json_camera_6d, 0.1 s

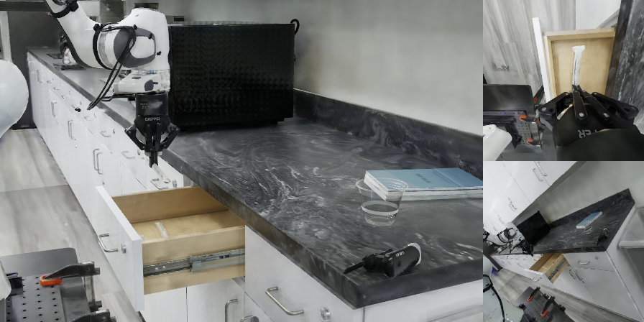R -207 2 1415, 0 97 22, 94 -7 33, 4. Camera 399, 0 -97 -25
{"arm": {"position": [-0.207, 0.002, 1.415], "rotation": [-0.343, -0.212, 0.915, 0.939, -0.074, 0.335], "gripper": 0.004}}

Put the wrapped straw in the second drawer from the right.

{"arm": {"position": [-0.206, 0.046, 1.427], "rotation": [-0.329, -0.227, 0.917, 0.944, -0.083, 0.318], "gripper": 0.000}}
